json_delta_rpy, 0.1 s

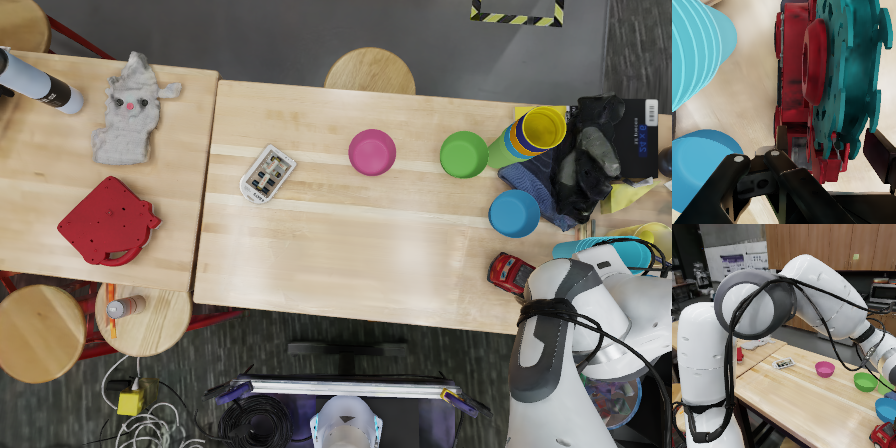R 364 -440 137, 1 0 -100, -87 50 -1, 60. Camera 449 -3 963, 6 3 -100, -1 -100 -3

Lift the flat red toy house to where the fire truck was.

{}
